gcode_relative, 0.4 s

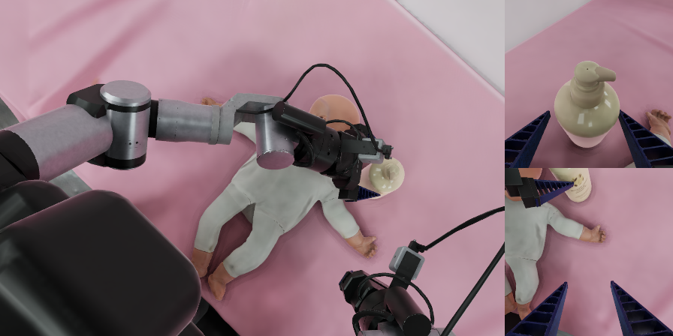R 306 -279 178, 29 21 -93, 24 -96 -15, 58. L 501 -169 100, 44 -73 -53, -85 -53 2, 90. Camera 187 -105 1136, 13 13 -98, 69 -73 0

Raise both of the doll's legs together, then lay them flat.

T1 G91 G1 X-26.8 Y28.7 Z-15.0 A2.0 B5.6 C-2.5 S57.8
T2 G91 G1 X-37.4 Y51.8 Z49.9 A0.9 B8.2 C5.7 S90.1
